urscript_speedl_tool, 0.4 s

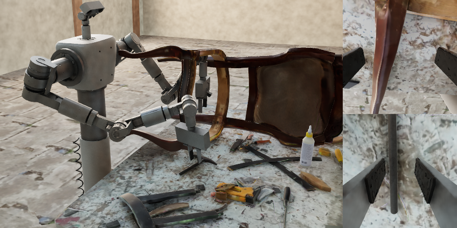R 116 819 1617, 14 98 17, 75 1 -66, 38. L 185 731 2108, 2 100 0, -34 1 -94, 94. Camera 874, 0 34 94, 100 0 0

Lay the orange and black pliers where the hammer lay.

speedl(in_tool([0.003, 0.011, -0.022, 0.00, 0.00, 0.00]), a=5) # right
rq_move(152) # right
speedl(in_tool([0.000, 0.000, 0.000, 0.00, 0.00, 0.00]), a=5) # left
rq_move(0) # left
